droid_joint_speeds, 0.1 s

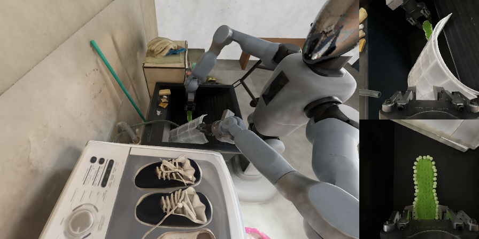R joints -146 -52 63 79 46 -11 -32, 460 -288 59, -1 11 -99, 100 2 -1, 41. L joints 138 34 -91 -127 -32 32 16, 415 36 301, 39 -49 -78, -83 19 -53, 30. Camera 502 524 1015, 3 -62 -79, -100 -5 0

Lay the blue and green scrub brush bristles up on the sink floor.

[-0.04, -0.01, 0.01, -0.02, 0.00, 0.00, 0.00, 0.79, 0.04, 0.05, -0.04, 0.02, -0.08, 0.11, -0.04, 0.71]
